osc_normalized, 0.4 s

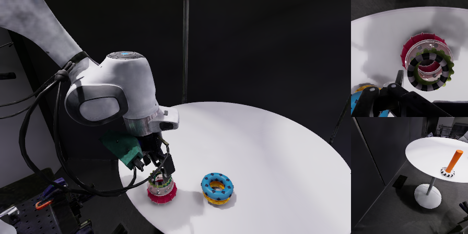R 418 -165 91, 12 -3 -99, 1 100 -3, 88. Camera 190 -492 494, 60 64 -48, 72 -69 -2

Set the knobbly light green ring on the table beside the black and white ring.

[0.011, -0.005, -0.086, 0.000, 0.000, 0.000, -1.00]
